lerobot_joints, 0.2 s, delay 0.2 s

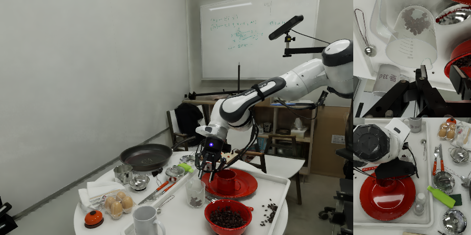R joints -59 72 56 -93 -23 131 -103, 654 -26 127, 2 62 -79, -99 -8 -9, 37. Camera 312 746 607, 50 -83 -26, -86 -50 -5
{"j1.pos": -59.3, "j2.pos": 72.1, "j3.pos": 56.0, "j4.pos": -92.8, "j5.pos": -22.9, "j6.pos": 130.7, "j7.pos": -102.9, "grip.pos": 42}

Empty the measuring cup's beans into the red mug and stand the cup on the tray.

{"j1.pos": -56.2, "j2.pos": 74.6, "j3.pos": 56.0, "j4.pos": -85.6, "j5.pos": -23.7, "j6.pos": 123.0, "j7.pos": -108.4, "grip.pos": 42}
